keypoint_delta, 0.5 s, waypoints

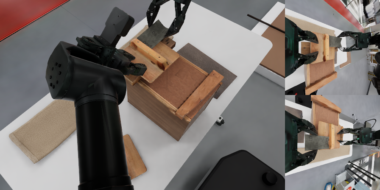R 47 529 568, -43 81 -39, -74 -6 68, 64. L -17 537 445, 46 70 55, 73 6 -68, 39. Camera 780, 0 85 52, 100 0 0

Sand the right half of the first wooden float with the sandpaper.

R543501454501506514516508499 L500500500497500503503500497
